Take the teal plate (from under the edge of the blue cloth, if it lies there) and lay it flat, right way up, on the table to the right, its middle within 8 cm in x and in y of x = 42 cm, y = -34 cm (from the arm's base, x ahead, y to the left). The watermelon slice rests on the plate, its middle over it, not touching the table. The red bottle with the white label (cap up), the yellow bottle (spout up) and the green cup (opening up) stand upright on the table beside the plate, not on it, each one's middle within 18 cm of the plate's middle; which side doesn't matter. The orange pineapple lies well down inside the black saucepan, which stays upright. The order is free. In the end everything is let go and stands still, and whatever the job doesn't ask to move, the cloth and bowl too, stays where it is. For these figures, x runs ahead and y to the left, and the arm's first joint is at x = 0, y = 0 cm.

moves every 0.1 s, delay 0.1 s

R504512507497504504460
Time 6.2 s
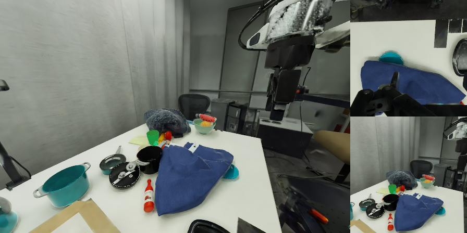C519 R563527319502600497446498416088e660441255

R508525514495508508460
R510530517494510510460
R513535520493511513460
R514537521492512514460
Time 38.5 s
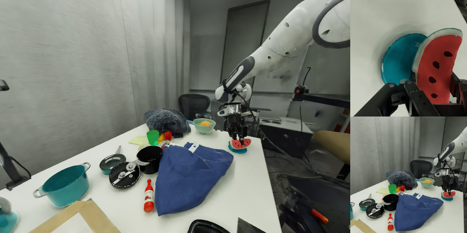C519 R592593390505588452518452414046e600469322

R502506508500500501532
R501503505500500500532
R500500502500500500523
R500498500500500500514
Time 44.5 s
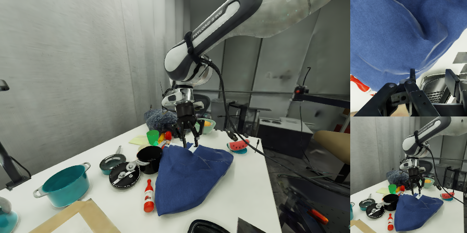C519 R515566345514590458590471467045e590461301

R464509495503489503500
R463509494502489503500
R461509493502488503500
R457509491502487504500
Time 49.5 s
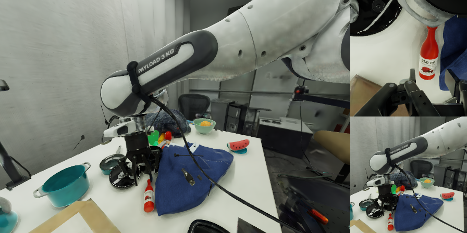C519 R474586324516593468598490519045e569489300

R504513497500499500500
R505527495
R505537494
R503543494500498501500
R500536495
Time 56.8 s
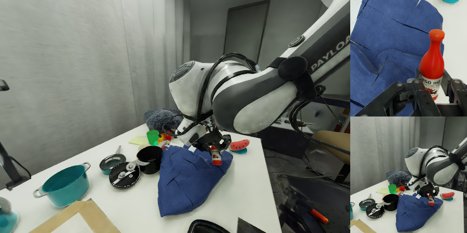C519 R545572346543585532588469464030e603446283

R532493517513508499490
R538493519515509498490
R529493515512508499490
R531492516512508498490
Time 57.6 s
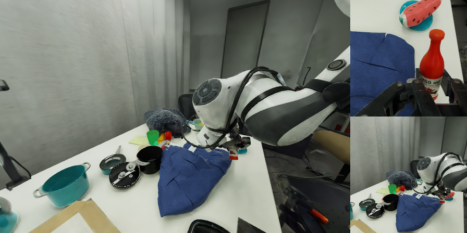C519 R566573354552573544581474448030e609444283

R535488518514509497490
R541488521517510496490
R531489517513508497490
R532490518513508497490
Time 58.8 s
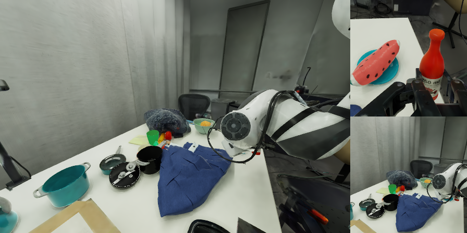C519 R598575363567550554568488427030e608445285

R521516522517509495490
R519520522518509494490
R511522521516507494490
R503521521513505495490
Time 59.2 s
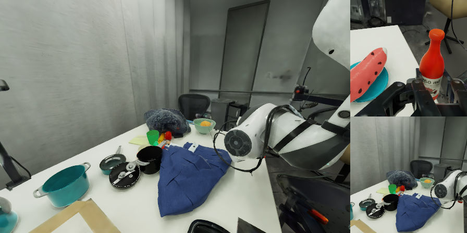C519 R606581363573542554562494422030e600449287

R496518521510504497490
R491515519509503498490
R490512517507503499490
R490509515507503499490
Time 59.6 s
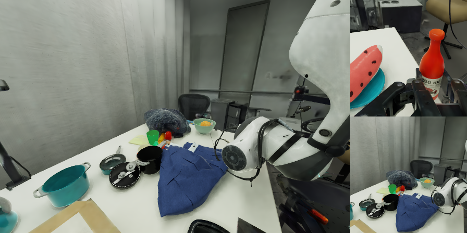C519 R607587365575537555561496421030e592455289

R491508514506503500490
R492508513505503500490
R492507512504503501490
R493507512504503501490
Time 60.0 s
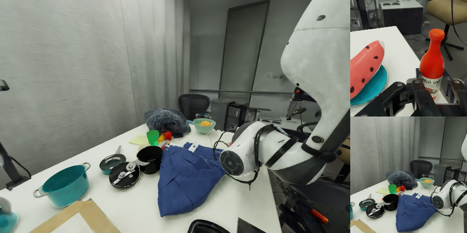C519 R606590366575536556561496421030e589457289

R493506512504503501490
R493504512504503500490
R493502512505503500490
R493501511505503500490
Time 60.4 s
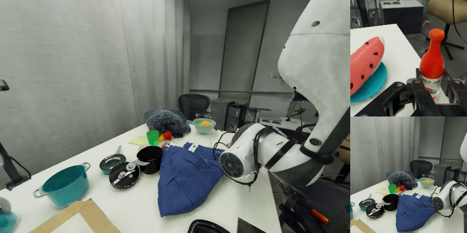C519 R606591366575536556561496421030e587459290

R493500511504503501490
R494500511504503501530
R495499510504503500530
R497499508503502500530
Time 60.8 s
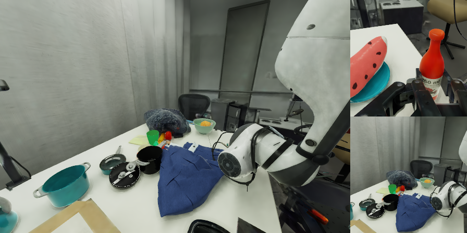C519 R605592368575536556560499420043e586460290

R499499504502502499521
R500498501501501499512
R501497500
R501497499
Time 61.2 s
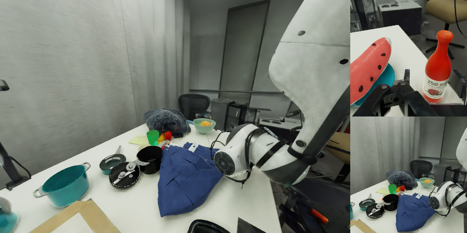C519 R605592369576534555559500419059e585461291

R500497498
R500498498
R500498498
R500498498
R500498498
R500498498
R500498498
R500498498
R500498499
R501499499
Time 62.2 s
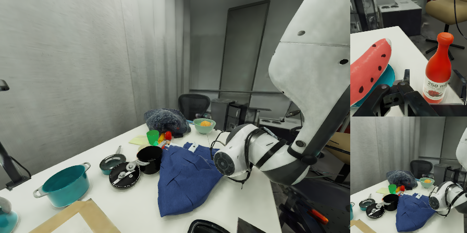C519 R604591369576534555559500419060e585461291

hold
hold
hold
hold
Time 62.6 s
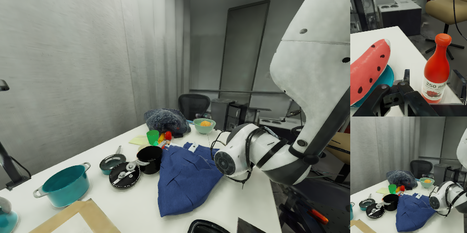C519 R605591368576534555559500419060e586460290

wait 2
R484487489
R469473477
R465470488501505506500
R465473505501511513500
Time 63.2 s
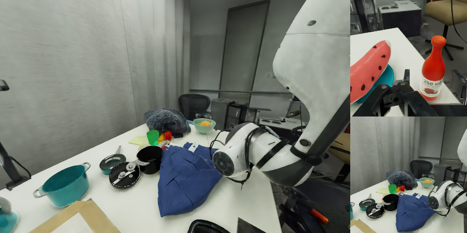C519 R598586364576536555558503418060e588458289

R474479527501515518500
R481483543501518519500
R490490539500515515500
R488495541500514515528
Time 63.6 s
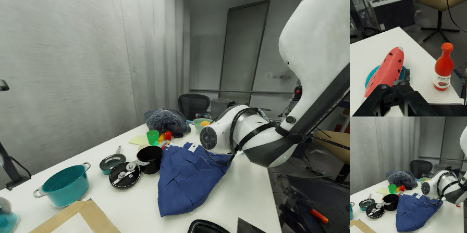C519 R593579371577546545544512411060e593454290

R484498541501514517528
R484500534501511514524
R482498538501511515515
R481498542501513516505
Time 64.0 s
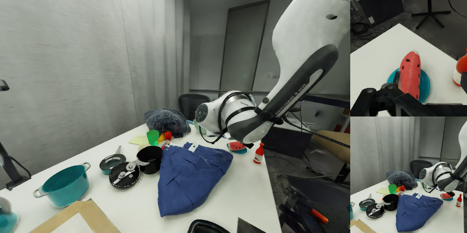C519 R590577380574557536530519407088e596454294

R483500536501511514500
R483499542501511515500
R481500545502512516500
R483502540501510513500
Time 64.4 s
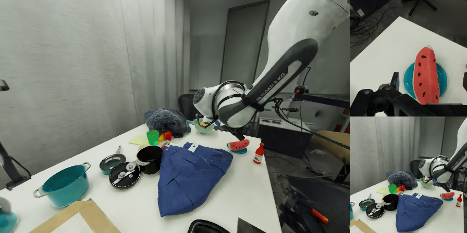C519 R586573389568568527514524404088e598454298

R482501544502511513500
R480502547502513515500
R482505542502510512500
R481504546502511513500
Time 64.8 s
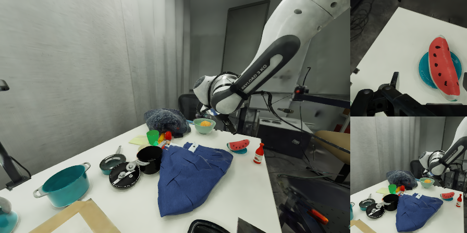C519 R582570398561577520498526403088e599455302

R480503549502512515500
R481505543502510512500
R480503547502511513500
R478504549502512515500
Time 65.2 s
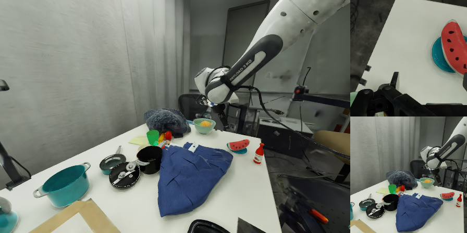C519 R578567409550586513480526406088e599458307

R480506542502510512500
R481504546502511513500
R479504548502512515500
R481505541502510512500
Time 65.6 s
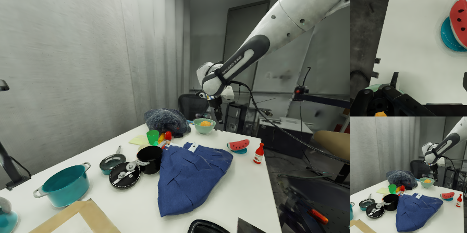C519 R573565418539591510466525409088e599461312

R481503545502511513500
R480503547501512514500
R482505541501510512500
R483505545501512513500
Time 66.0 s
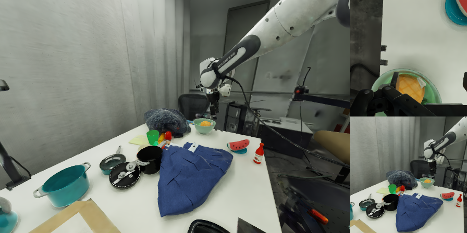C519 R569562429525597508451520415088e601466319

R482507545501514514500
R484509538501512511500
R485516536501513512500
R485522533501514513500
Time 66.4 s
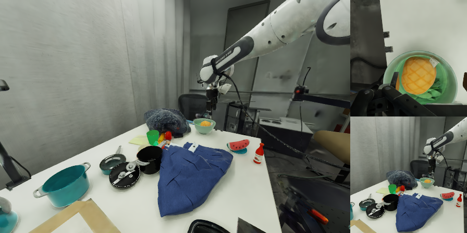C519 R565561438512599507439513421088e602471324

R486523529501513512500
R489526526502511510500
R491527522502509509500
R492527518502508508500
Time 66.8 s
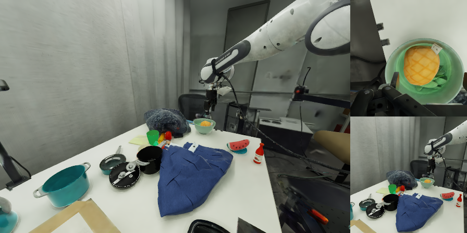C519 R563564441503600506432507427088e603474328

R493525516502507507500
R495524514502507506500
R496523513502507505500
R497524512502507505500
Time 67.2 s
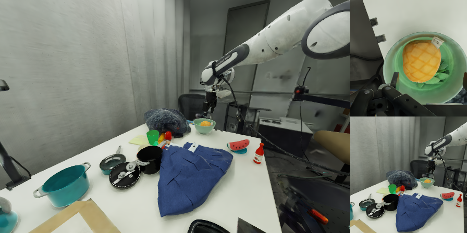C519 R562567443498600507428503431088e604475329

R497523510502506505500
R498521509502505504500
R499518508501504503500
R500516507501503502500
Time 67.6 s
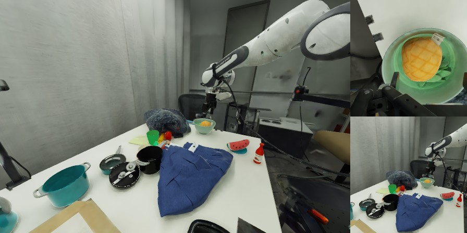C519 R561569444495600508426501433088e604476330

R500514507501503501500
R500514507
R500514507
R500513506
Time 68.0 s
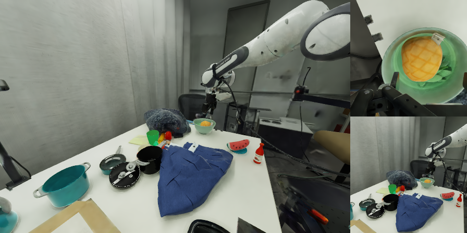C519 R561571445494599508425501434088e604476330

R501510505
R500505504
R499500503
R498497502
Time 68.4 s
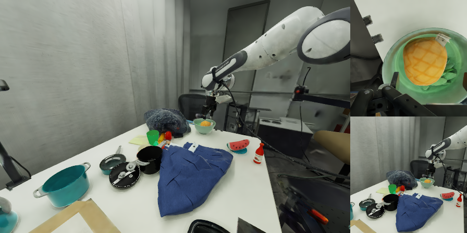C519 R561574446494599509424501435088e604477331

R498496502
R499497501
hold
hold
